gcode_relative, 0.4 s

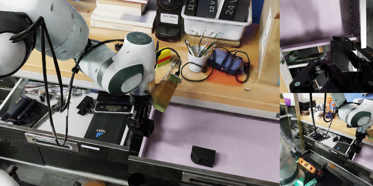R 451 -236 350, 1 -3 -100, -99 11 -2, 45. Camera -219 -437 1197, 67 21 -71, 30 -96 0

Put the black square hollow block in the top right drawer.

G91 G1 X4.6 Y-81.3 Z-29.4 A0.0 B0.0 C5.4 S5.4
